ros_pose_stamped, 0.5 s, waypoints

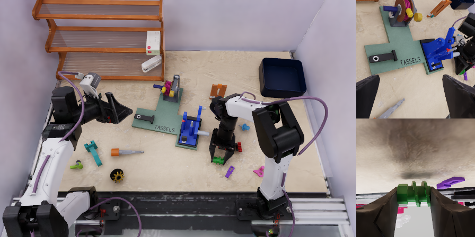R 185 -155 22, -39 9 -91, -26 -96 2, 40. L 297 200 219, 67 -64 -36, -45 -74 49, 89. Camera -154 12 966, 48 -1 -88, 0 -100 1
right_pose: {position: {x: 0.1851, y: -0.1553, z: 0.0218}, orientation: {x: -0.969, y: 0.132, z: 0.206, w: 0.019}}
right_gripper: {position: 0.0400}
left_pose: {position: {x: 0.2971, y: 0.2000, z: 0.2185}, orientation: {x: 0.820, y: -0.084, z: 0.446, w: 0.347}}
left_gripper: {position: 0.0888}

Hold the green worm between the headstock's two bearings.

right_pose: {position: {x: 0.1913, y: -0.1554, z: 0.0188}, orientation: {x: -0.972, y: 0.130, z: 0.193, w: 0.025}}
right_gripper: {position: 0.0000}
left_pose: {position: {x: 0.2971, y: 0.2000, z: 0.2184}, orientation: {x: 0.821, y: -0.083, z: 0.446, w: 0.347}}
left_gripper: {position: 0.0896}
